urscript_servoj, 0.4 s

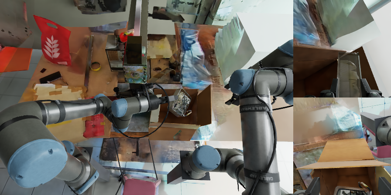R joints -90 -55 -104 -107 105 101, 239 -419 402, 5 24 -97, -98 19 0, 87. L joints -131 -91 -134 23 68 -51, 266 -187 320, 42 -85 -32, -34 -47 81, 37. Camera -180 -42 1030, 53 -1 -85, 3 -100 3
servoj([-1.5775, -0.9605, -1.8233, -1.8629, 1.8332, 1.7554]) # right
rq_move(3) # right
servoj([-2.2843, -1.5894, -2.3386, 0.4040, 1.1890, -0.8915]) # left
rq_move(147) # left

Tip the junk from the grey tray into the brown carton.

rq_move(2) # right
servoj([-2.2811, -1.5460, -2.2686, 0.1668, 1.1532, -0.2282]) # left
rq_move(176) # left
